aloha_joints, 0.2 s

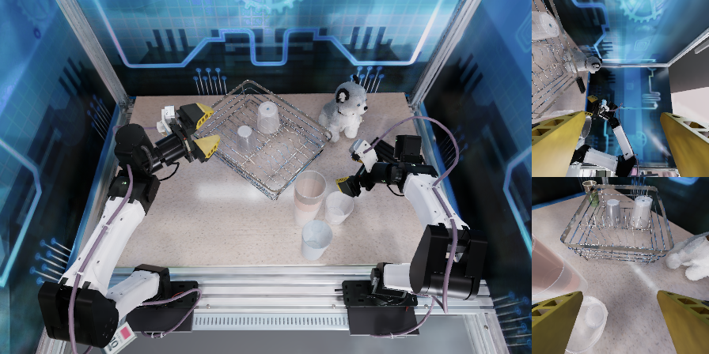R joints -8 76 49 -30 -45 -48, 318 -229 162, 47 65 -60, 81 -59 0, 92. L joints -10 60 50 11 44 -92, 310 132 376, 59 -81 0, 1 0 100, 92. Camera -173 3 961, 51 1 -86, 0 -100 -1
[-0.170, 1.046, 0.873, 0.193, 0.768, -1.598, 0.99, -0.138, 1.326, 0.853, -0.532, -0.780, -0.840, 0.99]

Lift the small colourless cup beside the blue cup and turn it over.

[-0.170, 1.046, 0.873, 0.193, 0.768, -1.598, 1.00, -0.159, 1.179, 0.743, -0.651, -0.838, -0.983, 1.00]
